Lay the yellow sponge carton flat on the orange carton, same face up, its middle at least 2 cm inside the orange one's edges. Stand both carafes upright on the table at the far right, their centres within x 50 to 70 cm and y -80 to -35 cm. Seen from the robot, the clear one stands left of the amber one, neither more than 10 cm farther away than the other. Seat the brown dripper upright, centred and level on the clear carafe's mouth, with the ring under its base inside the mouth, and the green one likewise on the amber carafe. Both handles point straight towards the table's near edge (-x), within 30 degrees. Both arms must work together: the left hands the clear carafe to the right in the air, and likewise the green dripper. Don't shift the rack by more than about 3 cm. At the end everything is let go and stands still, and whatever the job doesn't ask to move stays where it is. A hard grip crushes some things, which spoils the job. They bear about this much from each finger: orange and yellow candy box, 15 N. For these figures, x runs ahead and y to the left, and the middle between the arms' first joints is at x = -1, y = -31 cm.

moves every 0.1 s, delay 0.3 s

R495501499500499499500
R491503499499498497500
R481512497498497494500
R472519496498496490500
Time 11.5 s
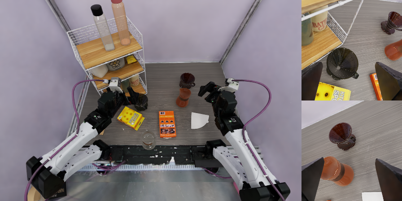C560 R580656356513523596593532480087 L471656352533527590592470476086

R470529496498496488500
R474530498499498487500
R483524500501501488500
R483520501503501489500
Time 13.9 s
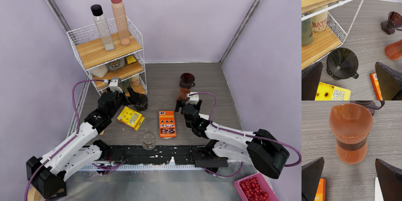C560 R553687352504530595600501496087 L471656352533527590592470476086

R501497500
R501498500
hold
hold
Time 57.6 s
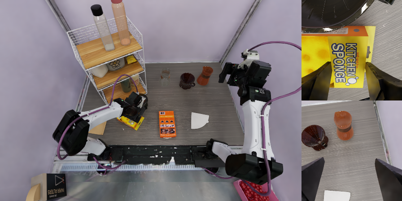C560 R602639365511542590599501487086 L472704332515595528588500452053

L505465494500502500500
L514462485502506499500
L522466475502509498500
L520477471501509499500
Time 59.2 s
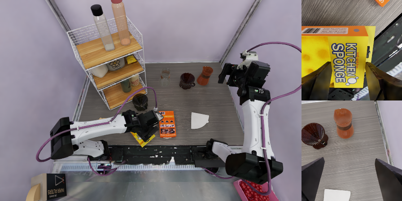C560 R602640365511544589599501487086 L491691302524595518564499423053

L542495516502514497500
L548494523502515497500
L540495520502513496500
L540495522502513496500
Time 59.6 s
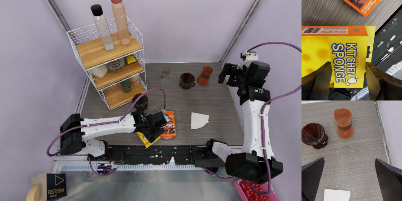C560 R602640365511544589599501487086 L500691302523596517558500419053

L540494524501513496500
L548494528501515496500
L538496523501512497500
L530501519500512498500
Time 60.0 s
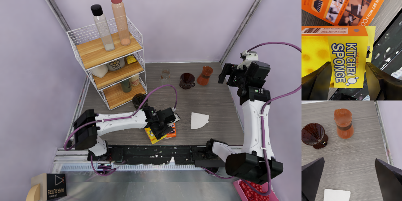C560 R602640365511544589599501487086 L512691308525596514546501411053

L524503515500511499500
L526503516500510498500
L524504516500509498500
L516507512500507498500
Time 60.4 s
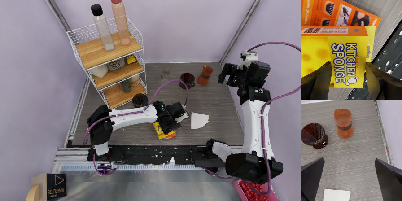C560 R602640365511544589599501487086 L522692314528595511536500407053

L511507509500505498500
L508507507500503497500
L509507507500502497500
L510509507500501497500
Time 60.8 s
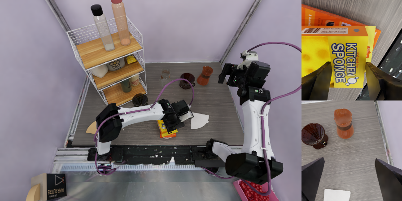C560 R602640365511544589599501487086 L527695316527596509530500405053

L509512507500501497500
L508513507500501497500
L507510507500501497500
L505508506
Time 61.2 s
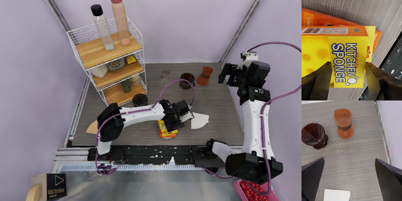C560 R602640365511544589599501487086 L528696316528596509529500404053

L504506506
L504505505
L503505505
L503505505
